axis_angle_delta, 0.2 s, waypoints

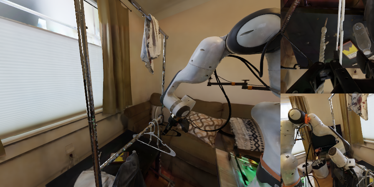R 489 -122 366, 45 2 -89, -4 100 0, 38. Camera 265 509 801, 59 -79 -18, -80 -59 0

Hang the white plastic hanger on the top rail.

position: 1.6 0.2 -3.1; rotation: -0.41 0.41 0.81 0.5; gripper: 3.1
